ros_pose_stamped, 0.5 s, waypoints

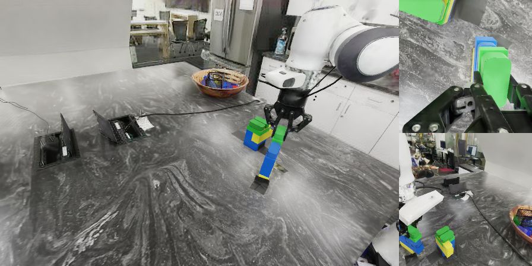R 434 6 144, 0 3 -100, -100 -7 -1, 31. Camera 385 574 497, 43 -69 -58, -83 -55 4
pose: {position: {x: 0.4338, y: 0.0064, z: 0.1436}, orientation: {x: -0.731, y: 0.682, z: 0.009, w: 0.012}}
gripper: {position: 0.0308}

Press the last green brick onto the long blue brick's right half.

pose: {position: {x: 0.4335, y: -0.0001, z: 0.1285}, orientation: {x: -0.724, y: 0.690, z: 0.003, w: 0.002}}
gripper: {position: 0.0004}
